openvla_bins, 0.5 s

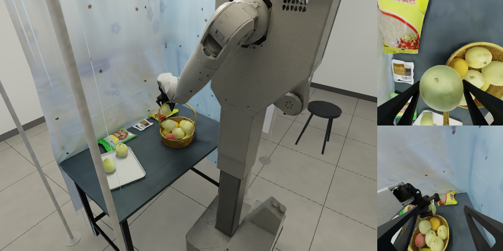R 49 -330 1538, -74 -4 67, 67 -13 73, 89. L -146 -116 1660, 3 77 63, 87 29 -40, 77. Base. Camera 1003, 0 -83 -56

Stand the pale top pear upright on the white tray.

128 128 128 128 128 128 253 86 116 117 142 109 111 198 128 128 128
